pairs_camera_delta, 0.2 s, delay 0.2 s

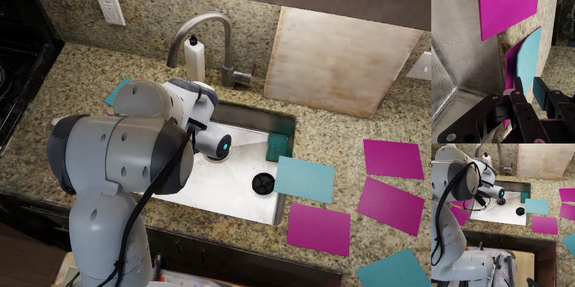R -213 -98 1163, -69 -30 65, -38 -62 -69, 16. Camera 1023, 0 -46 -89

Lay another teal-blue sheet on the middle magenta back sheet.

position x=+52 y=+3 z=-72 rotation rx=-9.8 ry=+13.2 rz=-6.9 grip=+44
